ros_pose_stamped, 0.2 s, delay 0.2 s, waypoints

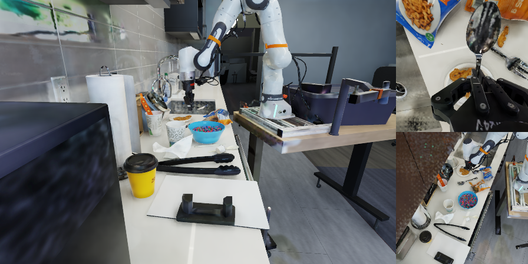R 478 -101 79, -7 3 -100, 52 85 -1, 10. Camera 750 1113 380, -24 -91 -34, -97 25 1
pose: {position: {x: 0.4779, y: -0.1006, z: 0.0792}, orientation: {x: -0.271, y: -0.962, z: -0.004, w: 0.040}}
gripper: {position: 0.0097}

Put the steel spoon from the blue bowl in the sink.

pose: {position: {x: 0.4757, y: -0.1478, z: 0.0622}, orientation: {x: -0.275, y: -0.961, z: -0.010, w: 0.028}}
gripper: {position: 0.0000}
